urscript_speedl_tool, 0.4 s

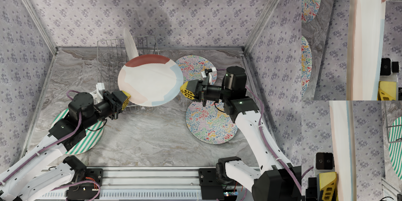R 122 639 430, -93 21 31, 19 98 -9, 3. L -82 648 399, 74 22 63, 15 -97 16, 4. Camera 931, 0 86 51, 100 0 0

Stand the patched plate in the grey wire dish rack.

speedl(in_tool([0.001, 0.032, 0.000, -0.06, 0.01, 0.13]), a=5) # right
rq_move(146) # right
speedl(in_tool([-0.004, 0.059, -0.014, -0.21, -0.01, 0.03]), a=5) # left
rq_move(255) # left
